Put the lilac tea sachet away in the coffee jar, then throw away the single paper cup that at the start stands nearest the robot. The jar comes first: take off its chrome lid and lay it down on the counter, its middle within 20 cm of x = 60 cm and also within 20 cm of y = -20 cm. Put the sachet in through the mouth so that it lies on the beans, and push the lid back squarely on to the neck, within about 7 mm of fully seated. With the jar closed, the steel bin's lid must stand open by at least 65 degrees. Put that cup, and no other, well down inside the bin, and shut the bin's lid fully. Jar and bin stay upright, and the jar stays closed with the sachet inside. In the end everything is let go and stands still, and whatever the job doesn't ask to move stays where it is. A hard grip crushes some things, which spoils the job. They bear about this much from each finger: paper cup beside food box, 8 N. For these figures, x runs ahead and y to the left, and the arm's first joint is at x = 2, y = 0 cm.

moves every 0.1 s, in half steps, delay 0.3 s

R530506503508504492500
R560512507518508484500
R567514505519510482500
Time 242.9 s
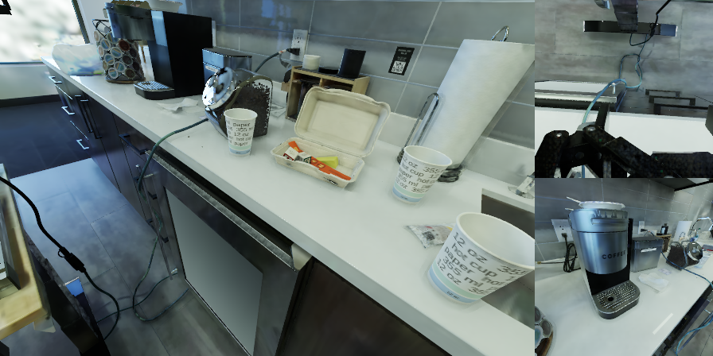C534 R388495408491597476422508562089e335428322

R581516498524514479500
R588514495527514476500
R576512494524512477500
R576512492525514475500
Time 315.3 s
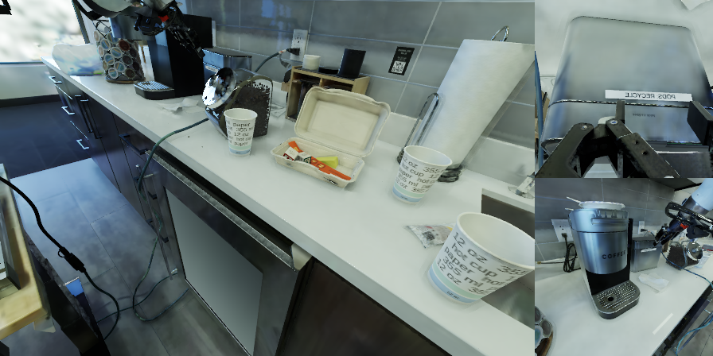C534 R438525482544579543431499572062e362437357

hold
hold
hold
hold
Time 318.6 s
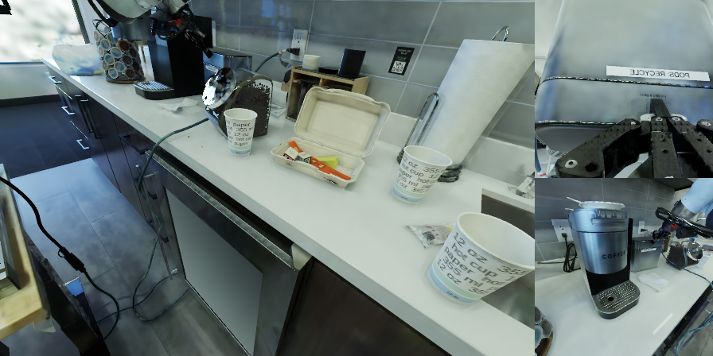C534 R447525489547576546430500572000e367441363

R509470515505500497500
R512462517505500495500
R518448519506500493500
R522438518506500491500
R535424525506500491500
R546416530506500491500
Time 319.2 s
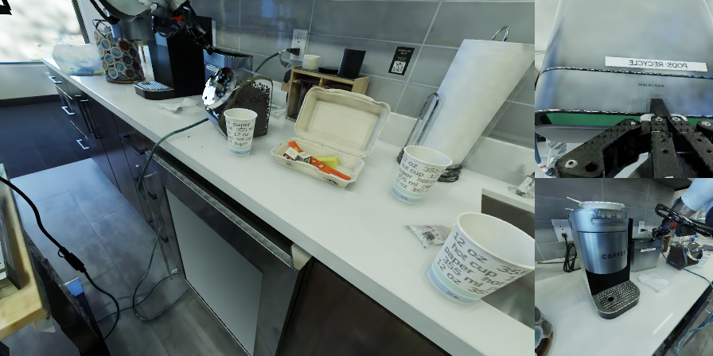C534 R448520491548574547430499572000e367441363

R558424539504500493500
R564440549501500494500
R558462550
R563480559
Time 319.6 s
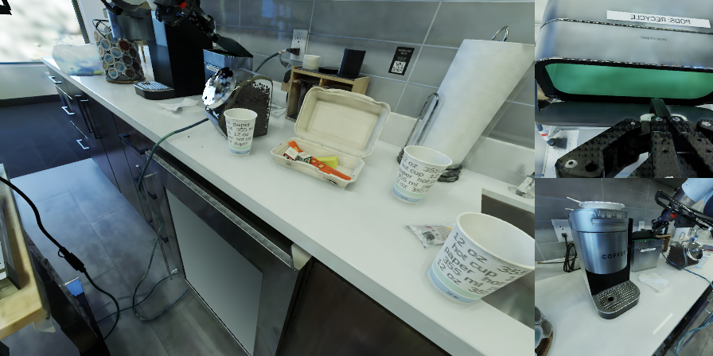C534 R454508495551570551430499571000e368442364

R568492565
R553498553
R549502550
R544502546
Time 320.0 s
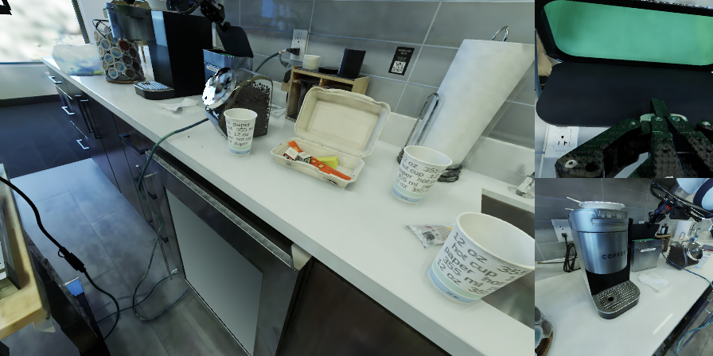C534 R463502501552569551430500571000e372447368

R532502537
R522502528
R487502501
R456502477
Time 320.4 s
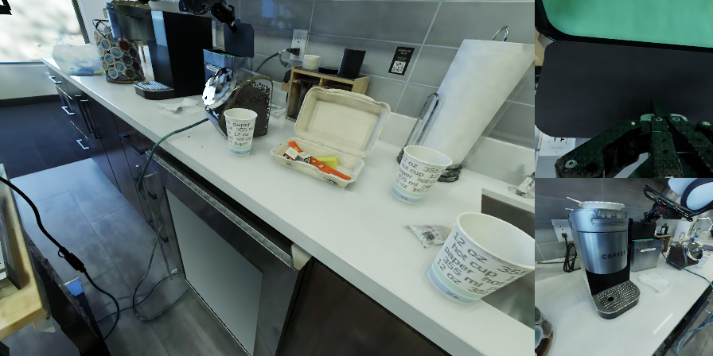C534 R470502507552568551430500571000e377452373

R438502460
R423502437
R413500420
R409502405498500500500
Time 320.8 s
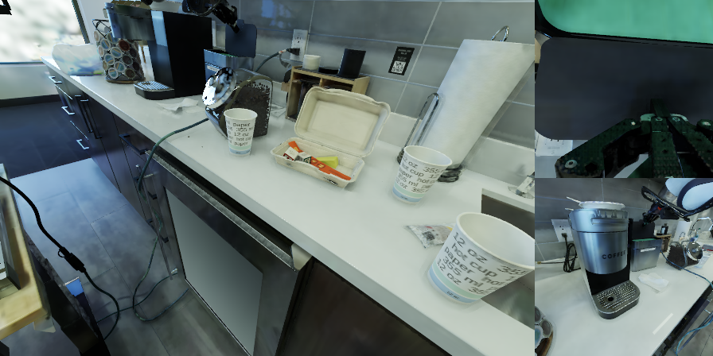C534 R469503507551569551429500571000e377453373

R426502415
R452510403496498501500
R477516393495496503500
R492524383493490504500
